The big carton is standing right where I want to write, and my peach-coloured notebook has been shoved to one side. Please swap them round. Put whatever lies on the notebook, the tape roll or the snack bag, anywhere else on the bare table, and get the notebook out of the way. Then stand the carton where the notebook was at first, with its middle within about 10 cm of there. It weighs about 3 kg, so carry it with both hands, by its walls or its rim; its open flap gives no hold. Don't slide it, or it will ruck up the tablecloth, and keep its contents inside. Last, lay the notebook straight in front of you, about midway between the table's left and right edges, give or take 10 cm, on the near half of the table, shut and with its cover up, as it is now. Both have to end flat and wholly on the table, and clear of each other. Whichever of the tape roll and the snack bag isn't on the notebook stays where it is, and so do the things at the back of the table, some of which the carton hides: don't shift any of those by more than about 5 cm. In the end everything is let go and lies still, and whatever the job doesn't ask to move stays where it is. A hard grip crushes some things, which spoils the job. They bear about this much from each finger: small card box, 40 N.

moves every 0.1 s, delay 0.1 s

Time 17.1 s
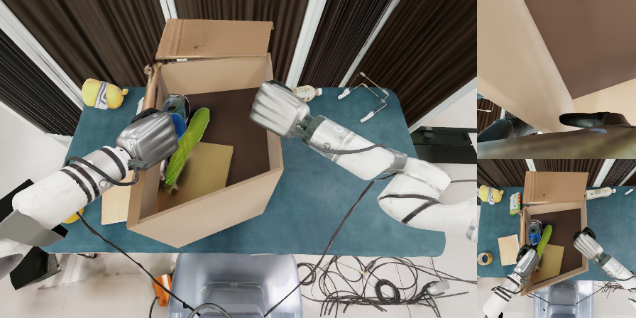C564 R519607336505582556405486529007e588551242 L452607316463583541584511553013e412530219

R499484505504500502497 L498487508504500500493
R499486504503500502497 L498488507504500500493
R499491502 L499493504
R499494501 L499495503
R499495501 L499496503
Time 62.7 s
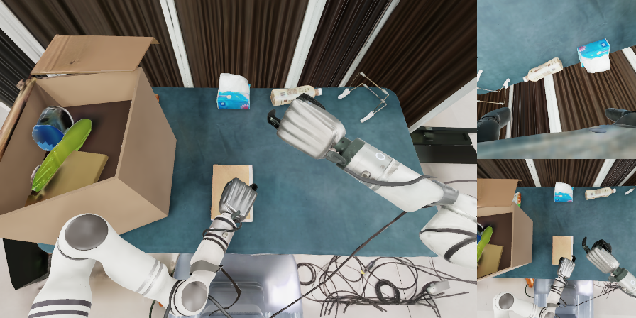C564 R531604325505579562406483529095e584539233 L501670298517598510548482586097e434601264

hold
hold
hold
hold
hold
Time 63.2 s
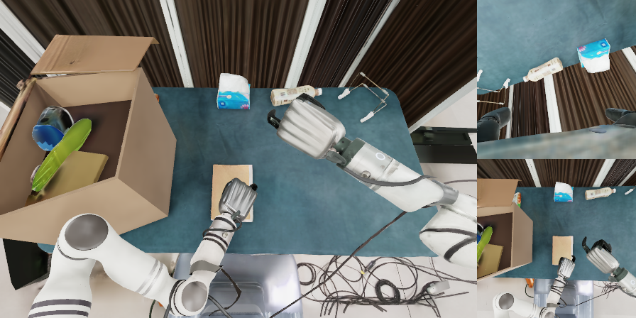C564 R531604325505579562406483529095e584539233 L501671298517598510548482586097e434601264

done
